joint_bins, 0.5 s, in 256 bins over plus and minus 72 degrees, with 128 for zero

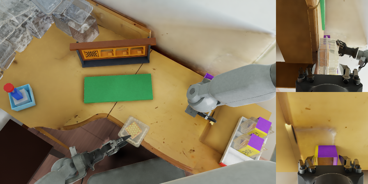R joints 39 47 -125 105 -7 -33 -38, 441 -358 36, 30 -32 -90, 72 69 0, 70. L joints 39 -53 48 -60 -105 21 57, 333 -8 24, 24 -97 0, 0 0 100, 66. Camera 115 8 1083, 36 -9 -93, -25 -97 0

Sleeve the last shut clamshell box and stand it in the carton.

127 128 128 128 128 128 128 173 128 128 128 128 128 128 127 142
